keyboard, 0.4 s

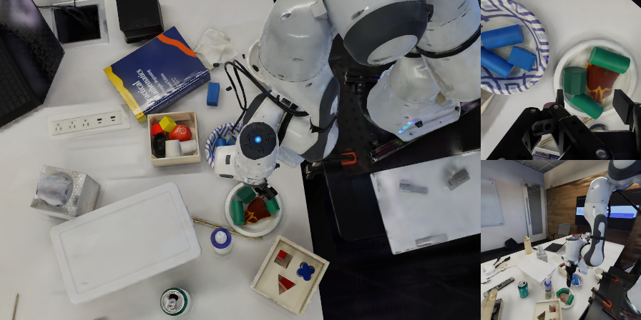R 33 1253 298, 0 100 1, 64 0 -77, 60. Camera 1379, 0 96 28, 100 0 0

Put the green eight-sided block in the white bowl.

> r1 w1 x1
